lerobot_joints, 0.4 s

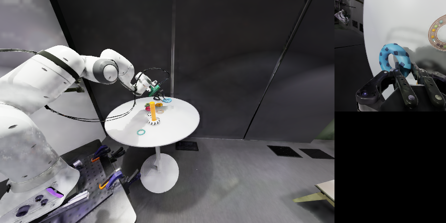R joints 17 57 8 -66 -58 135 3, 825 228 107, 55 -36 -76, -62 43 -65, 28. Camera 192 -485 498, 61 63 -49, 72 -70 -1
{"j1.pos": 17.0, "j2.pos": 56.8, "j3.pos": 7.7, "j4.pos": -65.8, "j5.pos": -58.3, "j6.pos": 134.8, "j7.pos": 3.4, "grip.pos": 33}

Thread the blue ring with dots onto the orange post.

{"j1.pos": 17.6, "j2.pos": 37.1, "j3.pos": 7.6, "j4.pos": -87.4, "j5.pos": -56.5, "j6.pos": 128.5, "j7.pos": 12.1, "grip.pos": 0}
